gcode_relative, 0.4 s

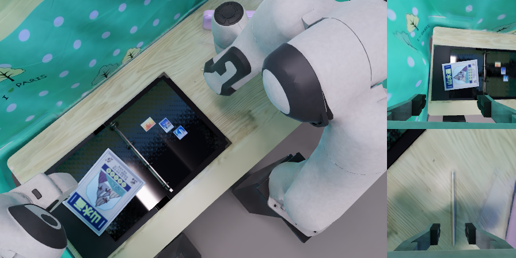R 402 -333 62, -8 -11 -99, 79 -61 0, 37. L 345 293 252, 1 -9 -100, 7 -99 9, 75. Camera 146 31 1056, 16 -14 -98, -64 -77 0

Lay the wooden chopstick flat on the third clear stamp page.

T1 G91 G1 X-0.6 Y0.1 Z-15.1 A0.0 B0.0 C0.2 S36.5
T2 G91 G1 X0.0 Y0.0 Z0.0 A0.0 B0.0 C0.0 S76.3
